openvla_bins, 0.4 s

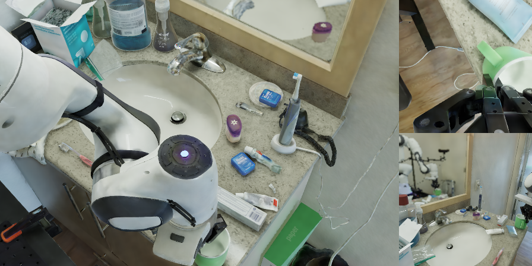R -10 228 834, 3 58 82, 90 -37 23, 6. Camera 874, 0 -60 -80

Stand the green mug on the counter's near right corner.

128 127 128 129 128 128 0
